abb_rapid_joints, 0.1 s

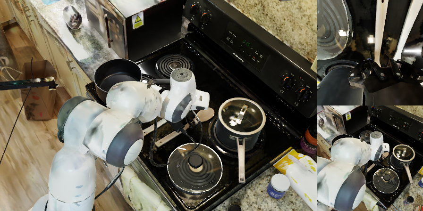R joints 6 17 3 -121 -6 149 25, 617 90 19, 18 -1 -98, 17 98 2, 46. Camera -61 -396 1181, 45 43 -78, 69 -72 0
MoveAbsJ [5.9,16.8,2.7,-121.3,-5.8,149.0,24.5], vmax, fine, tool0;
g_MoveTo 45.6;

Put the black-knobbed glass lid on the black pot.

MoveAbsJ [2.3,4.9,2.8,-131.1,-3.7,146.8,18.4], vmax, fine, tool0;
g_MoveTo 54.4;
